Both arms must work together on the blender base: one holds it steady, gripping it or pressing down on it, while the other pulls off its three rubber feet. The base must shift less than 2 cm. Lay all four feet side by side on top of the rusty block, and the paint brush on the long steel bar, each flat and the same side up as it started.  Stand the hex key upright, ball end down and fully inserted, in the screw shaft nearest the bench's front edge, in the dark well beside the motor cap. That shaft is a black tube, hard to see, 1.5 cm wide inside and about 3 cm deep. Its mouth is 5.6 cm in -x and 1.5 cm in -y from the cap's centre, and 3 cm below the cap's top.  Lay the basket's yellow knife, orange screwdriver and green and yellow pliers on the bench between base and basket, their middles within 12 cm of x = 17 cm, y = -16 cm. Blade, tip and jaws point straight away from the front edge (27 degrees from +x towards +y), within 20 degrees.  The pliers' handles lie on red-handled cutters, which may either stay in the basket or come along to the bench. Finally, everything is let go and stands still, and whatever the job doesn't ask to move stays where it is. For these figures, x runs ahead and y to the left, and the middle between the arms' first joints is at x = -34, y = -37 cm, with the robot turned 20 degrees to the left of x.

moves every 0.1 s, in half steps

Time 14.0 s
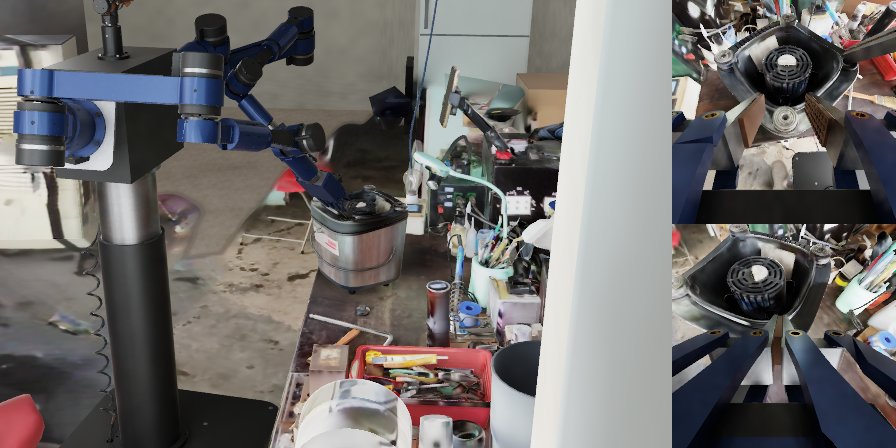C521 R509679733544570556579500438000 L492672766567572482474500404042

R502506501
R502506501
hold
hold
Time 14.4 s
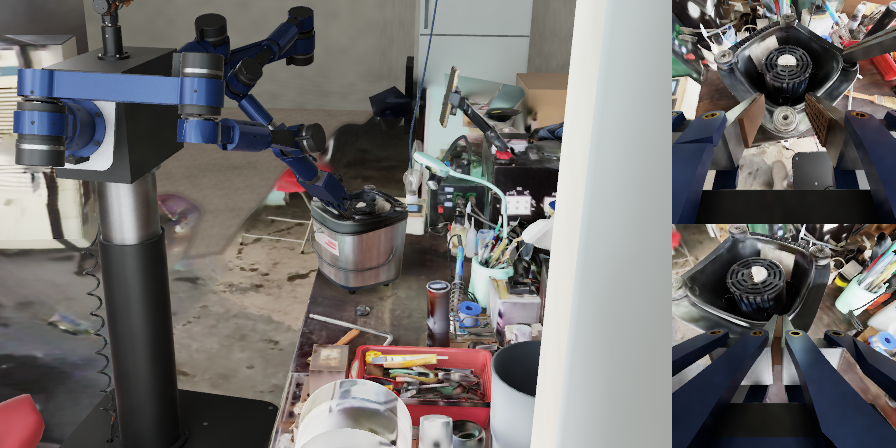C521 R509679734545570556578500438000 L492672766567572482474500404042

hold
L502514500
L501540498
L498548499
L494526501
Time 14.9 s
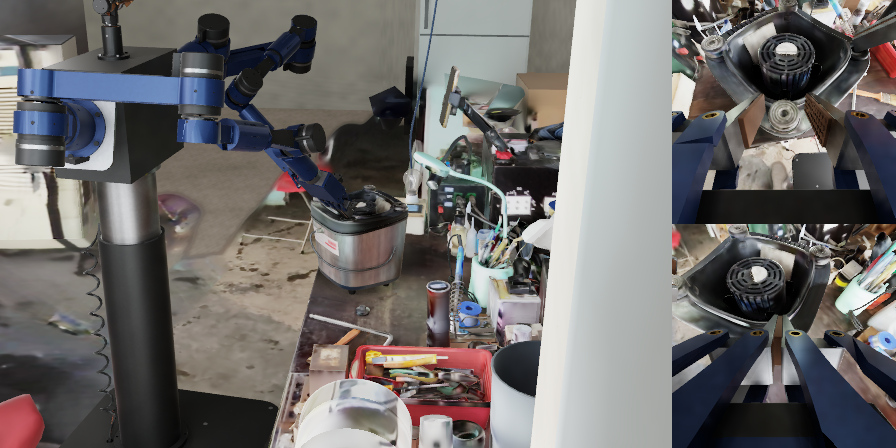C521 R509679734545570556578500438000 L493679766567572481474500404042

L496506501
hold
hold
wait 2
L500500500500500500478
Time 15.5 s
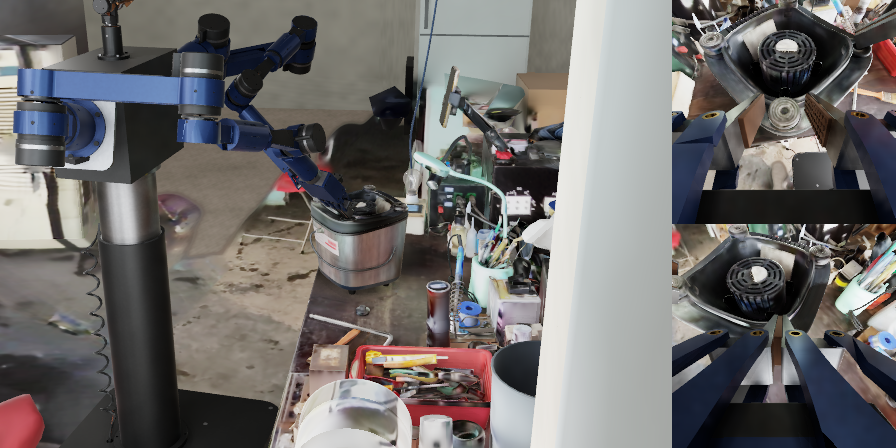C521 R509679734545570556578500438000 L492679766567572482474500404042

L500500500500500500478
L500500500500500500486
L500500500500500500489
L500500500500500500489
L500500500500500500489
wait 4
L500490500
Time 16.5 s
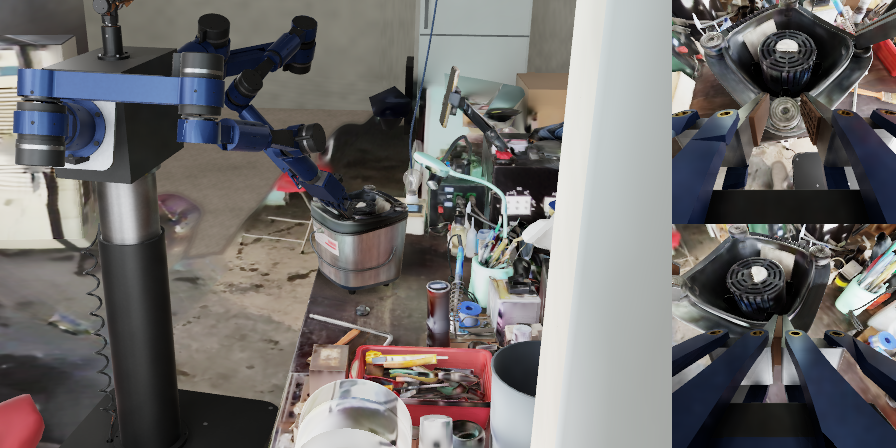C521 R509679734545570556578500438000 L492679766567572482474500403032

L500468500
L502462500
L502480500
L502494500
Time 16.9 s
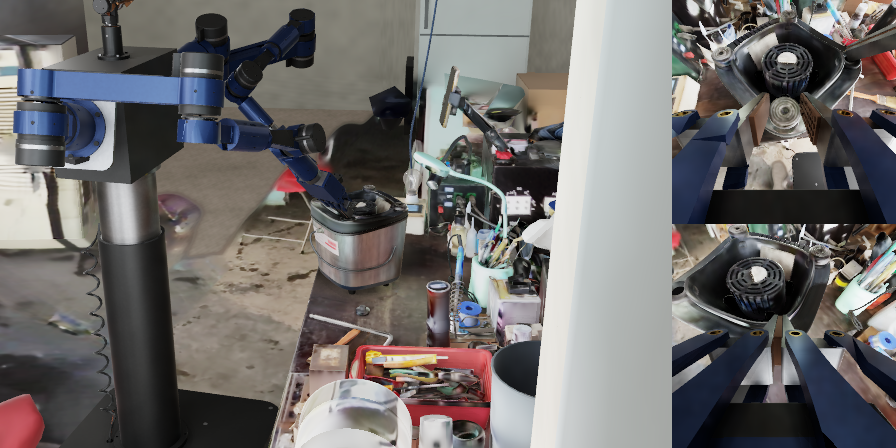C521 R509679734545570556578500438000 L492674766567572482474500403032

hold
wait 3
R515486486501502498500
R554440452500506490500
R596380411499510478500
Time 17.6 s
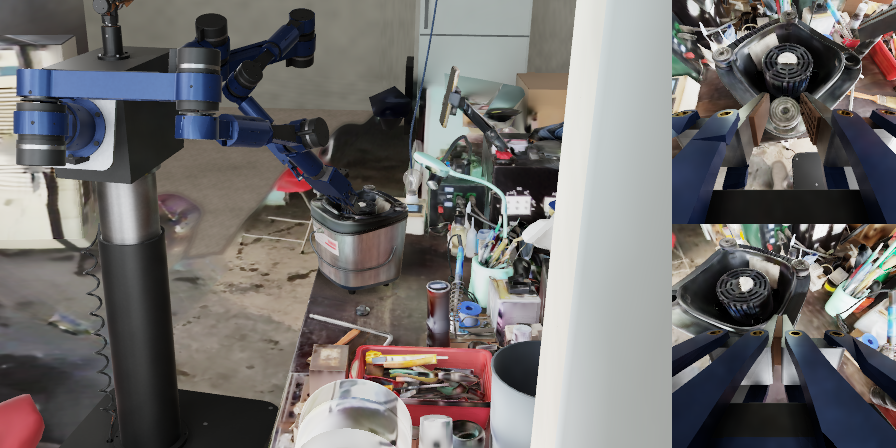C521 R517671727550567555577496436000 L492674766567572482474500403032

R620328381501514471500
R618296363502518467500
R598282360504518466500
R570296370505514468500
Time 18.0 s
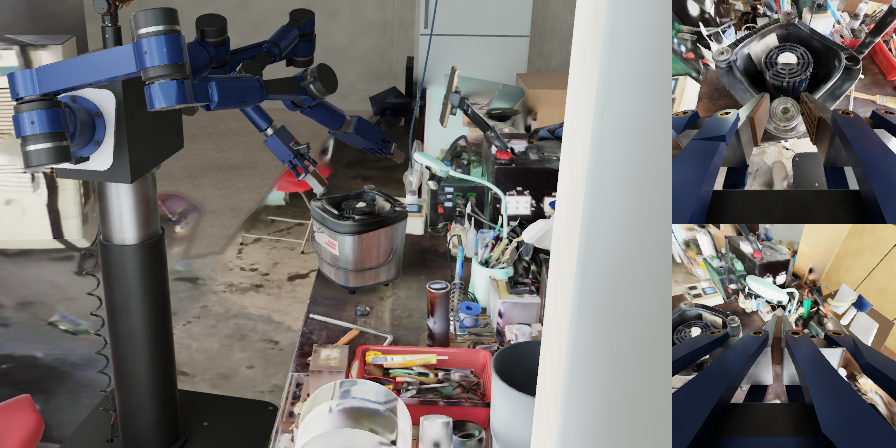C521 R539629698570551549565480427000 L492674766567572482474500403032

R543334395504512474500
R520398436503508485500
R509460475501504496500
R503494495
